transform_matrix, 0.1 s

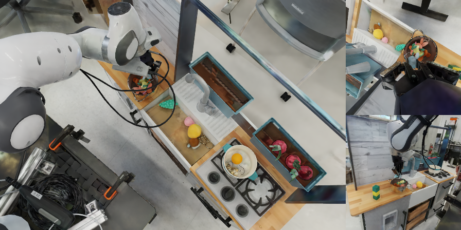R 709 97 107, 2 -24 -97, -38 89 -23, 25. Camera 422 -280 1064, 22 19 -96, 66 -75 0
matrix: -0.923 -0.384 0.023 0.709 -0.378 0.894 -0.241 0.097 0.072 -0.231 -0.970 0.107; gripper: 0.025

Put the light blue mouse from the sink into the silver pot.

matrix: -0.923 -0.383 0.021 0.709 -0.377 0.895 -0.240 0.096 0.073 -0.229 -0.971 0.105; gripper: 0.000
